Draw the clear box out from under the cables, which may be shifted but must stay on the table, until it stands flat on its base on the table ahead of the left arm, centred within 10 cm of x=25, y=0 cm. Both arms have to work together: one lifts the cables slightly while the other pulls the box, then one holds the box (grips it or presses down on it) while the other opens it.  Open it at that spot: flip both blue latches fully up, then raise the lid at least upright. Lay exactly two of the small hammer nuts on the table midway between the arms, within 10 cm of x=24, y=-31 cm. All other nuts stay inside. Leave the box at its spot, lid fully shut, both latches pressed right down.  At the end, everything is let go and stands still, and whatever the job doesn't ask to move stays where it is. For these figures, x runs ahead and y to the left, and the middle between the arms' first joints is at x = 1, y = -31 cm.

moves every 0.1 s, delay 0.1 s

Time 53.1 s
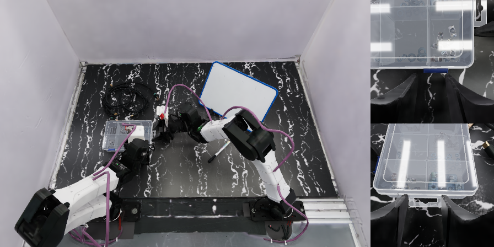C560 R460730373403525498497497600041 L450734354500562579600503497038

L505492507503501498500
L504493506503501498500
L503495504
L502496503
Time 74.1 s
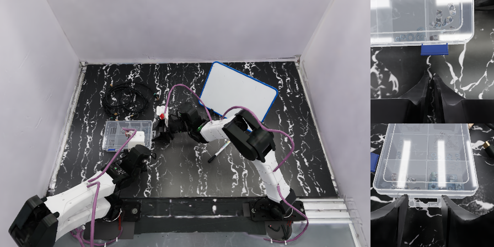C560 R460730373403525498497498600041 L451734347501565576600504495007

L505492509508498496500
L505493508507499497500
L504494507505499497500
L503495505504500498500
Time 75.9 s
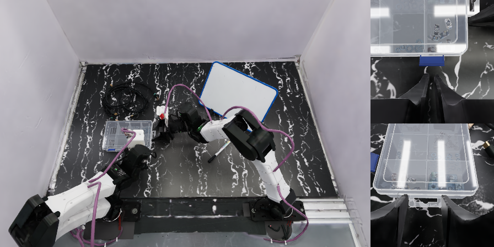C560 R460730373403525498497498600041 L451733350500559580600503497007

L504485513
L507478512501502497500
L508469513502502497500
L507466513501501497500
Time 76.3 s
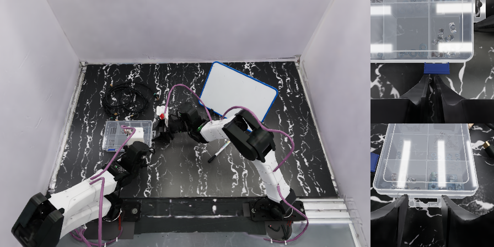C560 R460730373403525498497498600041 L451731353500560580600503497007

L504465514499501498500
L503461518498501498500
L503456527496501498500
L504454535495501498500
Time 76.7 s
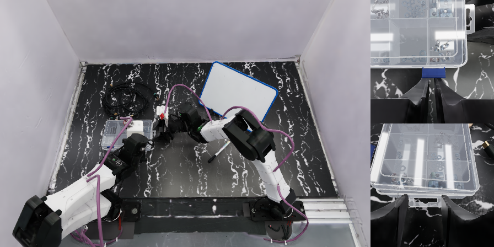C560 R460730374403525498497497600041 L451724355501563578600503497007

L504455539492501498500
L504460536488503499500
L503466536485504499500
L503469536483504499500
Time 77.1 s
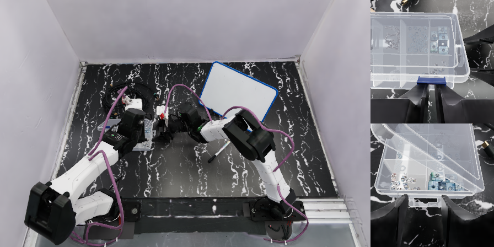C560 R460730374403525498497497600041 L451710370500568573600501499007

L503476534484504499500
L502482529485504499500
L502490517488503499500
L501493513490503499500
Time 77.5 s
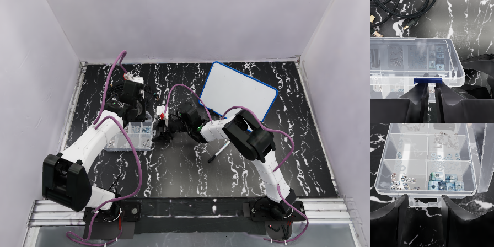C560 R460730374403525498497497600041 L452704382500577564600501498007

L501493511493502499500
L500492514494502498500
L500492511496501498500
L500493510497501498500
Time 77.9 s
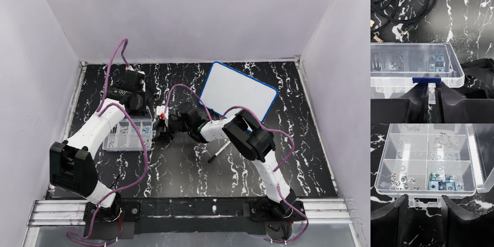C560 R460730374403525498497497600041 L452703386501580560600501497007

L500493508498501499500
L501493507
L500493509
L500493509
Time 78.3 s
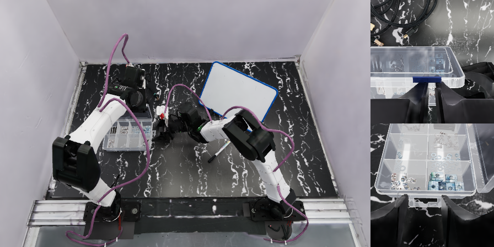C560 R460730374403525498497497600041 L452703388501581558600501497007

L500492509
L500493510
L500493509
L500493508
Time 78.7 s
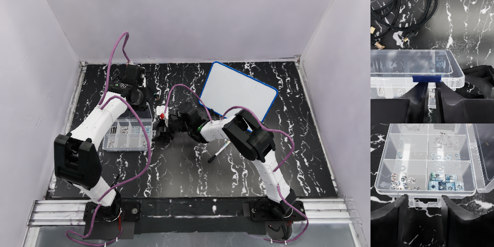C560 R460730374403525498497497600041 L452703390501581558600501497007

L500493506
L500493504
L500493503
L500493503
